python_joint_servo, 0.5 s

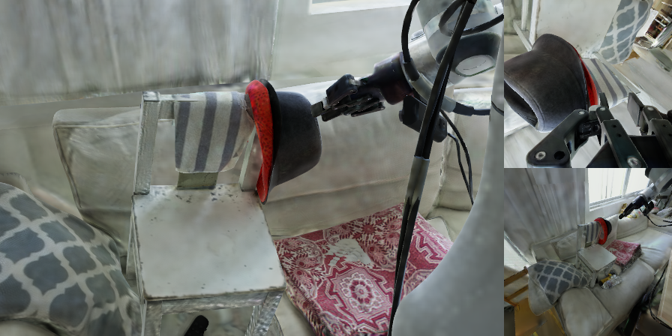R joints -6 15 -24 -128 75 117 -85, 563 -107 556, 48 66 -58, -25 73 63, 30. Camera -204 349 1153, 71 -30 -63, -39 -92 0
arm.servo_j([-0.101, 0.255, -0.419, -2.230, 1.311, 2.037, -1.482])
arm.gripper.move(0.030)

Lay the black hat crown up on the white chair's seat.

arm.servo_j([-0.216, 0.465, -0.383, -2.129, 1.577, 1.829, -1.745])
